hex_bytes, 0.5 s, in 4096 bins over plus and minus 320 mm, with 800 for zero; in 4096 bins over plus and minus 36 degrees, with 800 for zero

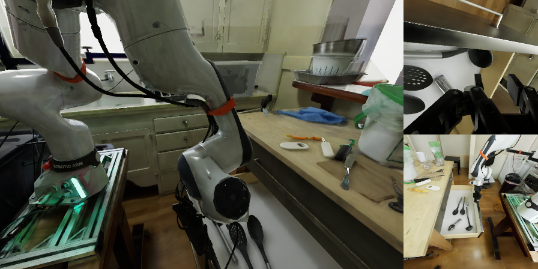R 27 491 415, -9 79 61, -56 -54 62, 36. Camera 317, 1 44 90, 100 -2 0

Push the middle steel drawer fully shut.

96D719951816781A5796B
